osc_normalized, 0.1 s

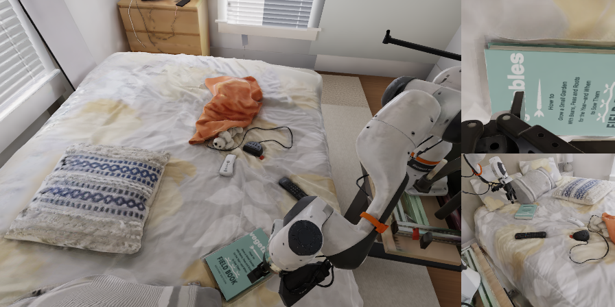R 544 492 129, 14 -14 -98, 72 70 0, 89. Camera 604 788 962, 12 -66 -74, -98 -18 0

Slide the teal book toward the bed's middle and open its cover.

[0.004, 0.017, -0.009, -0.003, -0.004, -0.012, -1.00]
